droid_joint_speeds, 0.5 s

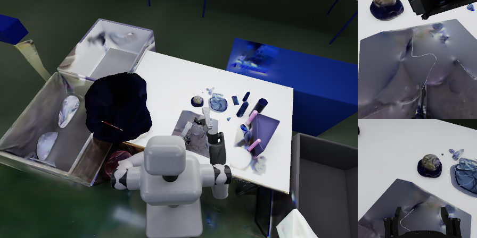R joints -9 12 3 -125 10 61 6, 466 -219 169, 80 13 -59, 14 -99 -2, 70. L joints -25 10 69 -95 -66 46 51, 370 -116 25, 48 -33 -81, -57 -82 0, 19. Camera -184 -16 1363, 48 -3 -88, -4 -100 2

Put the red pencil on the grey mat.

[0.00, 0.00, 0.00, 0.00, 0.00, 0.00, 0.00, 0.00, 0.00, 0.01, 0.00, -0.01, -0.01, 0.01, -0.01, 0.56]
